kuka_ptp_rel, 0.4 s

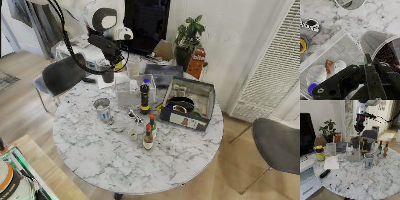R joints 12 18 -5 -106 14 123 -7, 611 122 291, -6 16 -98, -10 98 17, 4. Camera 128 -468 762, 59 41 -70, 59 -81 2

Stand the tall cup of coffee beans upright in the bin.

PTP_REL {A1 -3.33, A2 7.64, A3 0.25, A4 9.99, A5 0.02, A6 -4.10, A7 -9.99}
GRIP(0.0)
